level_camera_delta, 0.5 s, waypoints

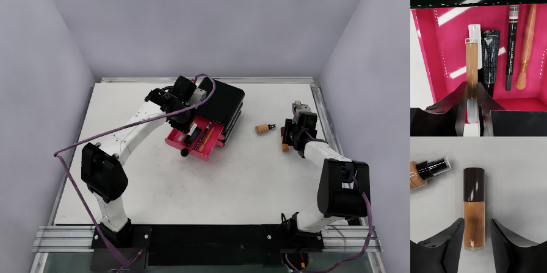R 351 897 537, 8 68 73, 100 -1 -9, 30. L -73 777 496, 23 90 36, 88 -3 -48, 13. Camera 965, 0 86 51, 100 0 0

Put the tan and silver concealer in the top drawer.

R498506507504497500499 L500492511507496499487
